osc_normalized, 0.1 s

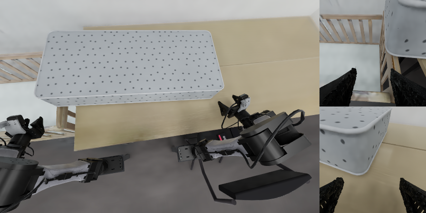R 243 -453 70, 91 24 -35, 27 -96 3, 94. L 258 536 67, 89 4 -46, 3 -100 -3, 57. Camera 53 -5 711, 29 -11 -95, -14 -99 7

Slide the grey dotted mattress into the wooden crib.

[0.031, -0.048, 0.013, 0.002, 0.007, 0.002, -1.00, -0.003, 0.042, -0.002, -0.011, 0.040, 0.026, 0.19]
